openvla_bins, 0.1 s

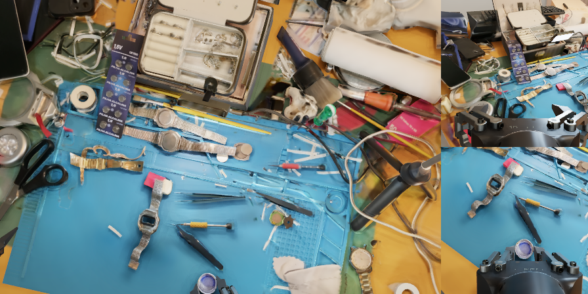R -20 215 723, -14 -17 97, 94 -34 8, 31. L -322 81 644, 49 -52 70, 81 58 -13, 103. Camera 770, 0 -22 -98

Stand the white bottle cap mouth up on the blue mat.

128 129 130 128 128 128 58 128 128 128 128 128 128 255
